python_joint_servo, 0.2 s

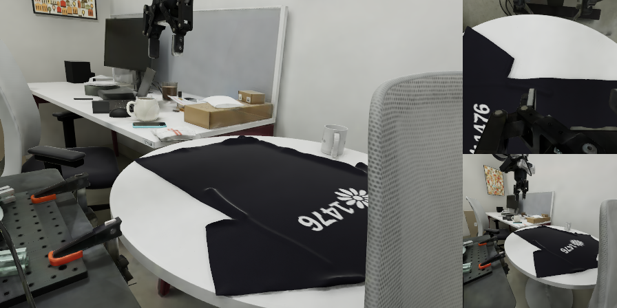R joints 2 -24 7 -147 -3 116 5, 369 40 320, -11 -11 -99, -10 99 -10, 82. Camera 81 -541 345, 60 73 -33, 79 -61 6
arm.servo_j([0.033, -0.426, 0.123, -2.559, -0.057, 2.025, 0.080])
arm.gripper.move(0.082)

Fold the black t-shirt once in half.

arm.servo_j([0.048, -0.300, 0.154, -2.477, -0.033, 2.073, 0.137])
